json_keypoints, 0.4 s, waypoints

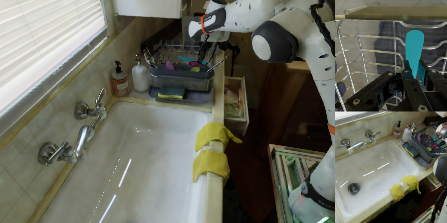R 470 -639 282, 18 -28 -94, -4 96 -29, 18. Camera 391 433 828, 18 -73 -66, -97 -24 0
{"arm": {"points": [448.3, -606.2, 395.5, 471.1, -657.6, 287.8, 469.7, -621.0, 276.8]}}

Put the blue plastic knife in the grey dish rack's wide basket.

{"arm": {"points": [452.7, -609.0, 393.8, 479.4, -667.6, 288.3, 476.3, -610.2, 272.4]}}
